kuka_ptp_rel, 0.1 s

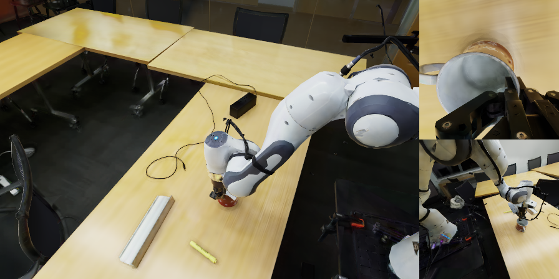R joints -15 50 3 -101 -17 148 19, 616 -141 94, -6 -9 -99, 34 94 -11, 6. Camera 488 425 976, 21 -68 -70, -96 -28 -2

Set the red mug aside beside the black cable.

PTP_REL {A1 0.10, A2 0.25, A3 -0.11, A4 0.01, A5 -0.20, A6 0.42, A7 0.08}
GRIP(0.3)
